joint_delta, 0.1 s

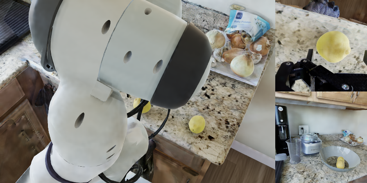R joints 57 -17 -52 -163 -28 152 21, 347 72 63, 0 0 -100, -18 98 0, 88. Camera -168 -206 846, 54 31 -78, 49 -87 0

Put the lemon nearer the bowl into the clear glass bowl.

R543559458497548556459500
